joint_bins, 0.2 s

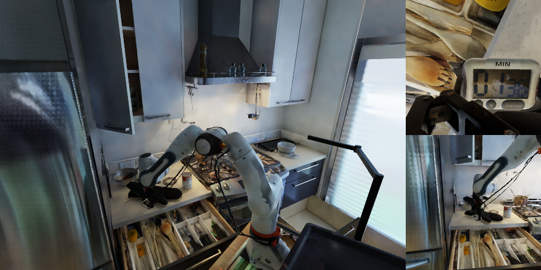R joints 11 38 6 -98 -6 141 107, 657 201 60, 5 2 -100, 100 5 5, 86. Camera -274 707 870, 64 -70 -33, -74 -68 0

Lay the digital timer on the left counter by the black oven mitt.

132 156 127 170 128 116 126 134
